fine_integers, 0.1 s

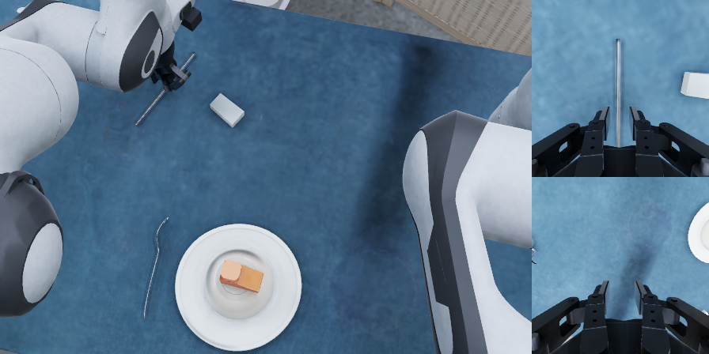R 532 -205 307, 0 0 -100, -36 93 0, 30. L 654 299 48, -1 -1 -100, -30 -95 1, 24. Camera 233 -22 1090, 28 9 -96, 30 -95 0
53213,-20484,30688,5682,-30893,-28,2994,65431,29872,4793,30968,-4823,-73,2399

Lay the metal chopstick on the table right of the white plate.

53216,-20498,30686,5675,-30893,-28,3024,65688,29847,2054,31053,-4822,-72,2400
